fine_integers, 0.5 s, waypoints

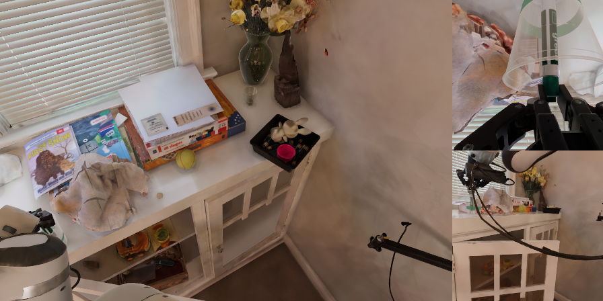R 848 119 507, 69 -31 -65, 41 91 0, 19. Camera 307 4 1153, 45 -43 -78, -69 -72 1
84833,11876,50679,4770,22386,-2172,1851

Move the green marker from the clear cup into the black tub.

84231,10448,65439,4590,22574,-2487,0
